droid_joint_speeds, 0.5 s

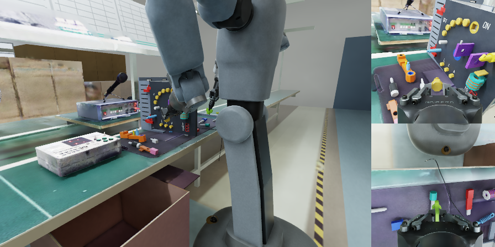R joints -2 1 -53 132 -48 35 -41, 296 -241 109, 20 25 -95, -4 97 25, 8. L joints 52 12 56 -137 -53 -34 -21, 256 201 136, 73 -48 -49, -45 -87 18, 23. Camera -273 801 309, 57 -79 -24, -81 -59 0

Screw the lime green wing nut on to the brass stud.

[-0.04, -0.13, -0.05, 0.05, -0.47, -0.06, 0.61, 1.00, -0.14, 0.19, -0.31, 0.09, -0.34, 0.11, 0.71, 1.00]
